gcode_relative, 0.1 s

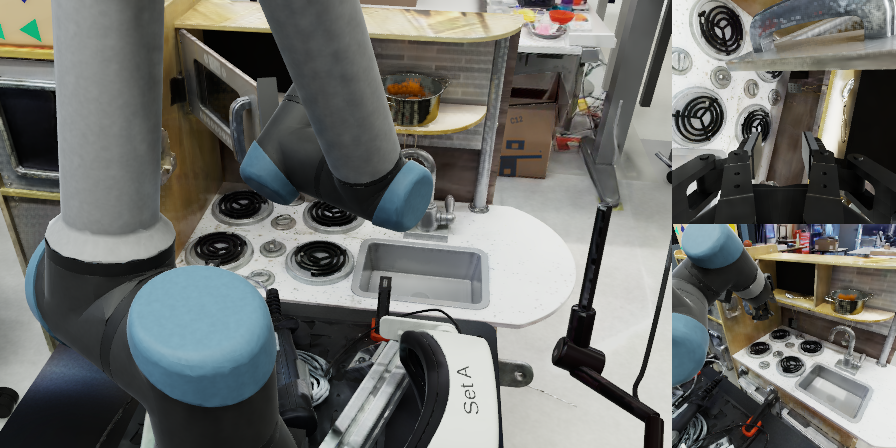R 530 36 315, 69 31 -66, 62 23 75, 34. Camera -378 -181 786, 81 15 -56, 18 -98 0

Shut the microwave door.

G91 G1 X-5.1 Y2.8 Z0.4 A-0.1 B-0.9 C-1.8 S33.8
